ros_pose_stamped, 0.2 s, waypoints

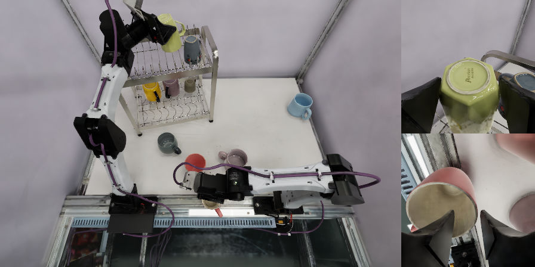R 40 -36 99, 19 34 -92, 97 -21 12, 37. L 556 139 465, 68 -71 16, -72 -69 1, 78. Camera -125 2 848, 50 2 -87, 0 -100 -2
right_pose: {position: {x: 0.0400, y: -0.0359, z: 0.0990}, orientation: {x: -0.755, y: -0.626, z: -0.184, w: 0.073}}
right_gripper: {position: 0.0369}
left_pose: {position: {x: 0.5562, y: 0.1392, z: 0.4650}, orientation: {x: 0.599, y: -0.252, z: 0.698, w: 0.301}}
left_gripper: {position: 0.0778}

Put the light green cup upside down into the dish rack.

right_pose: {position: {x: 0.0519, y: -0.0259, z: 0.0970}, orientation: {x: -0.763, y: -0.607, z: -0.209, w: 0.076}}
right_gripper: {position: 0.0382}
left_pose: {position: {x: 0.5522, y: 0.1312, z: 0.4610}, orientation: {x: 0.621, y: -0.270, z: 0.678, w: 0.285}}
left_gripper: {position: 0.0367}
